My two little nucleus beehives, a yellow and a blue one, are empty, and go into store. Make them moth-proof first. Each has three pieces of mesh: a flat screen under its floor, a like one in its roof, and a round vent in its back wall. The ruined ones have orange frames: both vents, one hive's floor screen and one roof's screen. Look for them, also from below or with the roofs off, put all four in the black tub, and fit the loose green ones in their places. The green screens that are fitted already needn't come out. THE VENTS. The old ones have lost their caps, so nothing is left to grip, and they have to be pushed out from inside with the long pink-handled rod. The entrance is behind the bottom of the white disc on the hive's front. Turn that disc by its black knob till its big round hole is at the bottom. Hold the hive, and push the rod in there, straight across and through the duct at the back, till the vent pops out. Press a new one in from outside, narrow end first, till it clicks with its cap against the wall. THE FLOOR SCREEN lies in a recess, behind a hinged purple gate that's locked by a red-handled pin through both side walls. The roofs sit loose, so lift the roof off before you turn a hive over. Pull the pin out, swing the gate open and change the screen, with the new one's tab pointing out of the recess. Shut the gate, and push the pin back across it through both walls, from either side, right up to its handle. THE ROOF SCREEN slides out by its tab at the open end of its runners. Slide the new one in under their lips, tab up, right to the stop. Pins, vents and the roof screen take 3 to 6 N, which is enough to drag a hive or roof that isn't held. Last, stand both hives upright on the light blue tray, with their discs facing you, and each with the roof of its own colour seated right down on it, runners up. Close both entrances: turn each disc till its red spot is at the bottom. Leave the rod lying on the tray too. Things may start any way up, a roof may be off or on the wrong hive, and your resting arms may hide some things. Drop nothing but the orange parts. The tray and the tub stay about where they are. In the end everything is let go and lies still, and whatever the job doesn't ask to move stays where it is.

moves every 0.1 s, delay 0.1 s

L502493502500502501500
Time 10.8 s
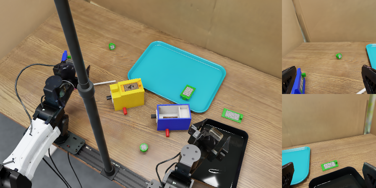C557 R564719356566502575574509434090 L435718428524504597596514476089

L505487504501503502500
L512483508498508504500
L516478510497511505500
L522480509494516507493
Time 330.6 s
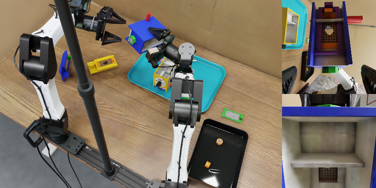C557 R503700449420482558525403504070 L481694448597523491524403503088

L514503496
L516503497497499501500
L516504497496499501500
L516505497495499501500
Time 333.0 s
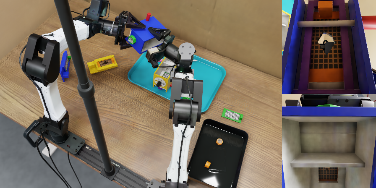C557 R503700449420482558525403504070 L499697446597524491524403504088

hold
hold
hold
L500500500500500499460
L500501500500500499460
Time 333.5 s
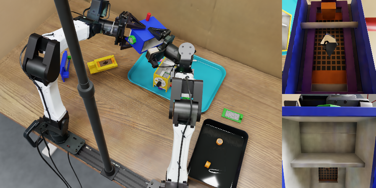C557 R503700449420482558525403504070 L499698446597524491524403504079

L500501500499500500460
L500501499499500500460
L500501500499500500460
hold
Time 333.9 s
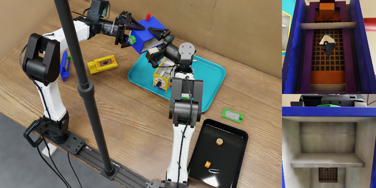C557 R503700449420483558524403504070 L499698446597523491524403503070

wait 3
R501500500500500500521
R501500500500500500521
R500500500500500500517
R499504500 L500496499
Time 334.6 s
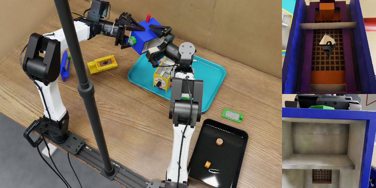C557 R503699449420482558524403503090 L499699446597524491524403506070

R500504500 L500496499
R500504500 L500496499
R500503500 L500496499
R500503500 L500496499
R500503500 L500496499
R500503500 L500496499
R500503500 L500496499
R500503500 L500497499
R499504497499498500500 L500497499
R499506494499497499500 L500497499
R502507491499496499500 L500497499
R506508487499496499500 L500497499
R514510482499497499500 L500497500
R521513479498498499500 L499498502
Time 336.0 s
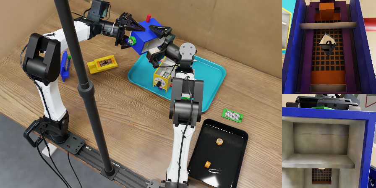C557 R504698447419481556524403502090 L500699445597523489524403506070

R525515479496498500500 L498498503
R526516479496499500500 L498498503
R522515483495499500500 L499499502
R517514486495499500500 L499498501
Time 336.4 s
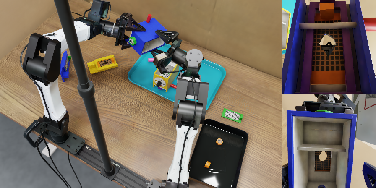C557 R510700442419481555523403501090 L500699445597523489524403505070

R513502494497498500500 L499498501
R514492500 L499498501
R521480504 L497497496505500501490
R529470507 L494496491508500502490
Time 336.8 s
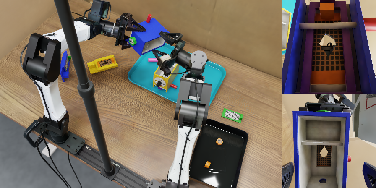C557 R512700441417483554523403505090 L500699445597523490524403505070

R540465512501503500500 L491504487512500505490
R553463519501507501500 L491517486513500509490
R555470520502511502500 L493526491509499509490
R560464522505516503500 L492541491507498512490
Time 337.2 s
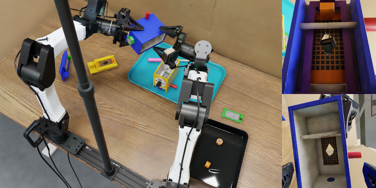C557 R513693440411488543519403513090 L498691440597524491522403487070

R562458523507519505500 L490556490505496516490
R547464519505514504500 L491555490506496516490
R524488513498507505500 L493533481516501512490
R513504509495502505500 L494521472522504511490
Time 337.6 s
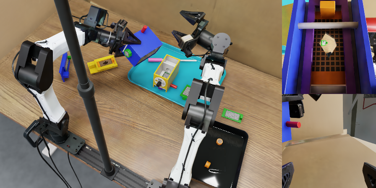C557 R531676445419482556521402499090 L494709437591542498542411484070

R509512507494501504500 L494519466525506511490
R506514507495501503500 L494521468525507511490
R506516507495501502500 L493525471525506512490
R506516507495501502500 L493527473525506512490
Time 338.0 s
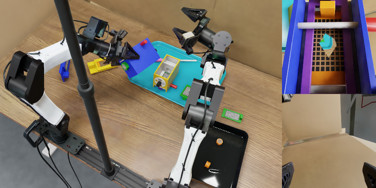C557 R531675445420481556523403500090 L491715425584553504551423461070

R506516507496501502500 L492526474525506512490
R506516507496501502500 L490526475524506512490
R506515506496501502500 L489526477524505513490
R505515506496500501500 L489526478524505513490
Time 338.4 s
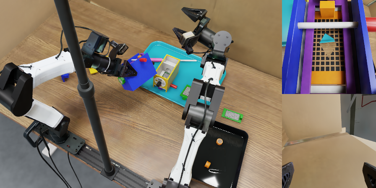C557 R531675446420481557523403501090 L488724415577562512556442440070

R505515506497500501500 L490525479523505513490
R503513505 L490525480523505513490
R501506502 L492524481523505513490
R499498499 L493524482523504513490
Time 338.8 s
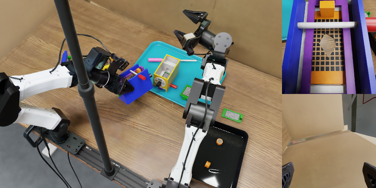C557 R533680447420482558525403504090 L485731406570568521556466424070

R499496498 L495523483523503513490
R499496498 L496523485523502512490
R499496498 L497525491518499511490
R499497499 L496525497513496509490
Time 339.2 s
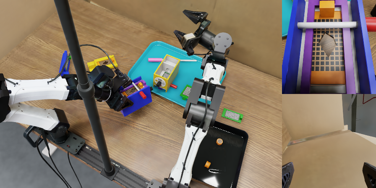C557 R533680447420482558525403504090 L485738397566570527550486415070

R499498499 L496524502509494507490
R499498499 L496521503505495506490
L496520503503495505490
L497517502502496503490
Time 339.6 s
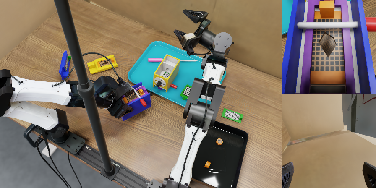C557 R533680447420482558525403503090 L484744396561572534551498414070

L498516501502497502490
L498516500501497502490
L498515500501497502490
L498515501500497502490
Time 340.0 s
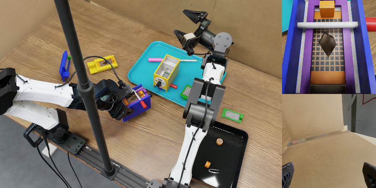C557 R533680447420482557525403504090 L485747396560572536551500414070

L497515501500497501490
L497513501500497501490
L497510501500497502490
L497508501500497502490
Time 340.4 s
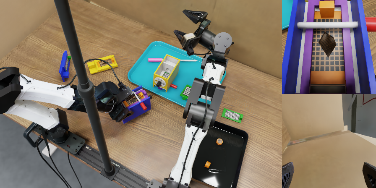C557 R533680447420482557525403504090 L485749396560572536551500414070

L498506502500497501490
L498505501500497501490
L498506501500497501490
L498505501
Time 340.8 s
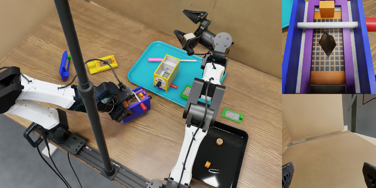C557 R533680447420482557525403504090 L484750396559572536552501414070

L498504501
hold
hold
hold
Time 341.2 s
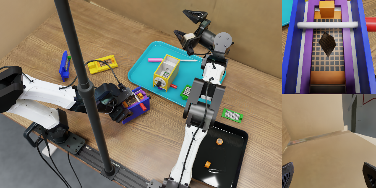C557 R533680447420482557525403504090 L484751396558572538554501416070

hold
hold
R502487493503500499500 L500502500499500500490
R505475487505500498500 L500504501498500501490
R514467482504500498500 L499509501498499502490
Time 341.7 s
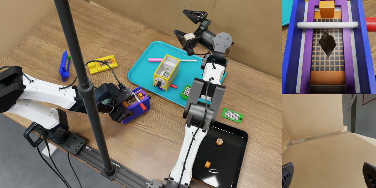C557 R533679447420482557524403502090 L484751396558572538554501416070

R522460478503500499500 L499511500497500503490
R518466481 L499509500
R521473483 L499508500
R524477484496499502500 L501507500
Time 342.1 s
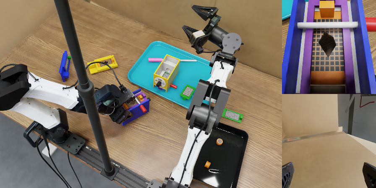C557 R540669441420480557521402496090 L484755396556575537554501416070

R526482487494499502500 L500507500498500501490
R528484488492499503500 L499507499
R527485488493499503500 L499505500
R521495495492499505500 L499503500
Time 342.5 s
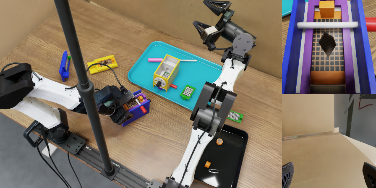C557 R548656434420481556518402492090 L484756396555575537554501416070

R520505502488499507500 L499503500
R518510506488499508500 L499503499
R514511507490499506500 L499503499499500500520
R511512507492499506500 L498503500499500501520
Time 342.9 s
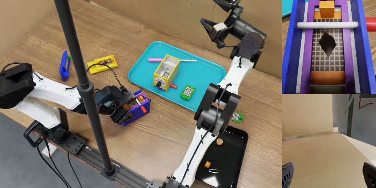C557 R552654433420482557521402498090 L484756396556575537554501416072

R508513507494500505500 L498503499498500501516
R507514508494500504500 L497504499
R507514508495500504500 L497504499
R507514508496500504500 L498503499
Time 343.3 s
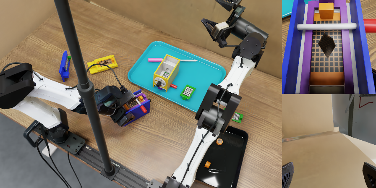C557 R553653433420482557521402500090 L484756396556574537554501416088

R507513508496500504500 L503491499501501499500
R505508505498501502500 L508478499504501497500
R502500501 L505470497504501495500
R500497499 L503464496504501493500
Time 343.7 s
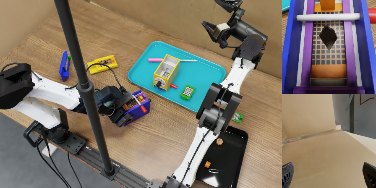C557 R554658435420483557524403504090 L483755395554576536554502416088

R499497499 L495462492504500494500
R499497499 L490460489503500495500
R499497499 L489454493503498494500
R499496498 L491450498503497493500
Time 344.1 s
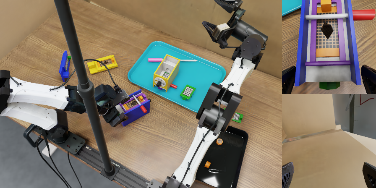C557 R555658435420482558524403504090 L476747391554577535553502415088

R498495497 L500453511502495496500
R498494497 L507458521500494499500
R498494497 L519465529500491499500
R498494497 L525472530501491499500
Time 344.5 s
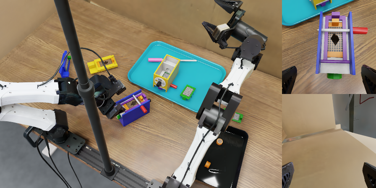C557 R555658435420482558525403504090 L476736395552576538558501419088

R498495498 L529475530502491498500
R499498499 L523478524502493497500
L529479520502493496500
L535483517502493497500
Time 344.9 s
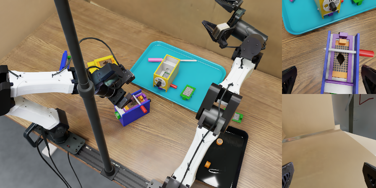C557 R554657434420482558524403503090 L483732403547578541564502423088

L543485518502492498500
L533486514503493497500
L535489511502493498500
L538493511501492500500
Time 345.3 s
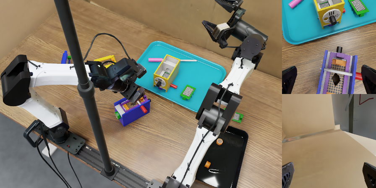C557 R554657434420482558524403503090 L494732408543579543570501428088

L542496512501492501500
L541500510501492501493
L542499508502492500493
L545499507502491499500
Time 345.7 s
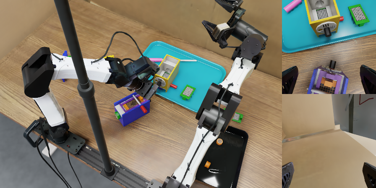C557 R554657434420482558524403503090 L506734411537582544575503433083

L532496505502493499500
L532498504502494498492
L536500503503494498492
L545504501503494499500
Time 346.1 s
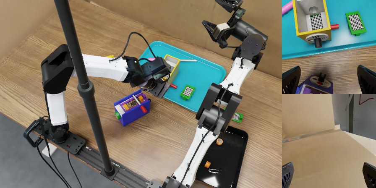C557 R554657434420482558524403503090 L519736414533582546579502439074

L532504499502495500500
L532504499502495499493
L536503500503495498493
L544507499503495498500
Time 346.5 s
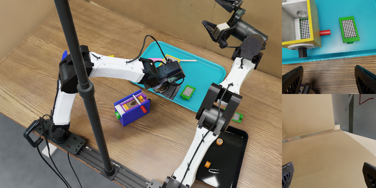C557 R554657434420482558524403503090 L529740414530583547582503443068

L542515498502495499500
L538516500502495499500
L531512501502496499500
L522510504501497498500
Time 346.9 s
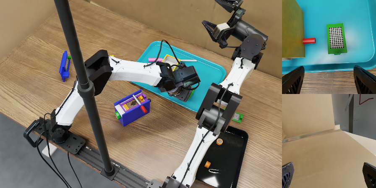C557 R554657434420482558524403503090 L540746414527584547584503446068

L515508506501498498500
L511508507
L510507507501499498500
L509506507500499498500
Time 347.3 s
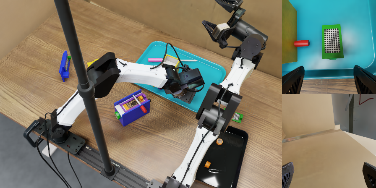C557 R554657434420482558524403503090 L543751415526584547585503447068

L508505509
L508503509
L507504508
L508505506500500498500
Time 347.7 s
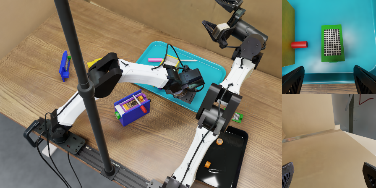C557 R554657434420482558524403503090 L544753417526585547586502448068

L507505506
L506504505
L505501505
L506499504
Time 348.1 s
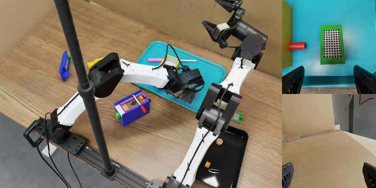C557 R554657434420482558524403503090 L544755417527585546586501448068

L505499504
L505499504
L505499504
L504499504
L503499503
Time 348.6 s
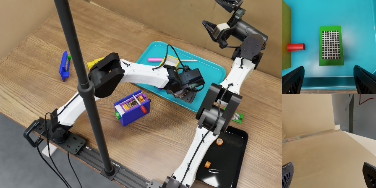C557 R554657434420482558524403503090 L545755418527585546586500449068

L502499502
hold
hold
hold
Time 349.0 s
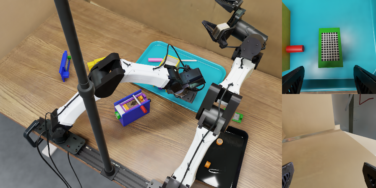C557 R554657434420482558524403503090 L546755418528584546586500448068

L500502502501499500500
L501504504501498500500
L503509507
L504513508501497500500
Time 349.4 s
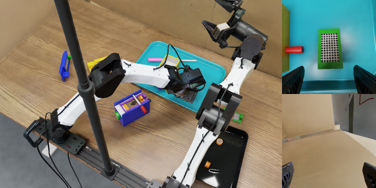C557 R554657434420482558524403503090 L547756419528584547586500449068

L505516510501497500500
L505516509
L503511507
L502509506
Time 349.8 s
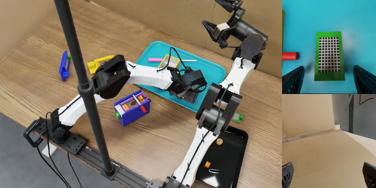C557 R554657434420482558524403503090 L548762422526584548587501450068

L503507505
L503507505
L501506503
L501506503
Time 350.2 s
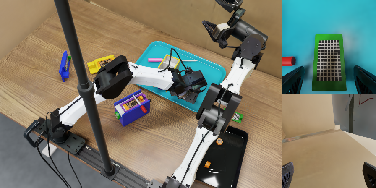C557 R554657434420482558524403503090 L549764423527584548587501451068

L502505503
L502505504
L501506503
L501505503
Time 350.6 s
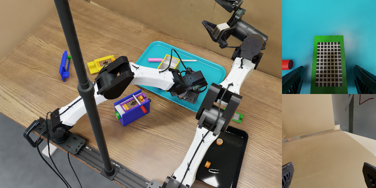C557 R554657434420482558524403503090 L550765424527583548587501451068

L500503501
hold
hold
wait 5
L500501500499500500460
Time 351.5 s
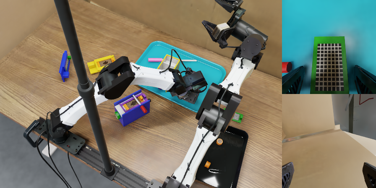C557 R554657434420482558524403503090 L550766425526583548587501451068

L500501500499500500460
L500501500499500500460
L500501499499500500460
L500501499499500500460
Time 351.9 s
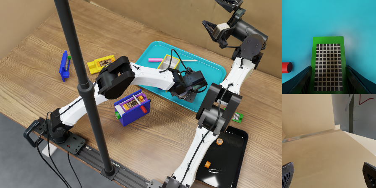C557 R554657434420482558524403503090 L550766425526584548587501451045

L500501499499500500460
hold
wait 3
R502498500497500504500 L498492499
R503496500494501508500 L497484499
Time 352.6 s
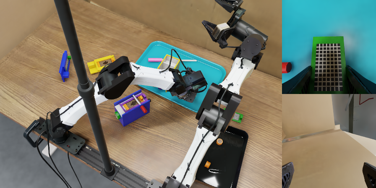C557 R554657434420482558525403504090 L550766425526584548587501451045

R505497501490502511500 L498477499500499499490
R506497499488503513500 L500471500499497497490
R504488493488503512500 L502463499498496494490
R504481488488504513500 L505455498497495491490
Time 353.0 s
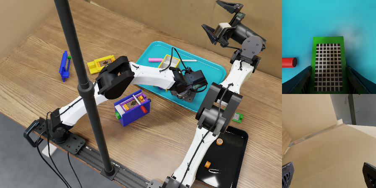C557 R556663437423482561536409519090 L548765424522586546587503451045

R505480487487504513500 L507451495495493487490
R506484487487505514500 L509447493492491484490
R507489488486504515500 L506454489489489483490
R507492489486504515500 L502465486486487484490
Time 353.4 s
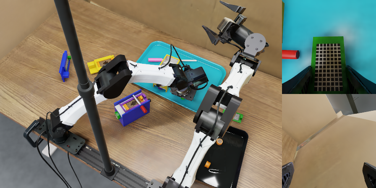C557 R558662435428483567552423536090 L548760422525588540591494458045

R507493489485504516495 L504468485484486482490
R506493487485505516495 L507469484483486481490
R505492486485505516495 L507469483483486480490
R505492485486505516500 L507467483482486480490
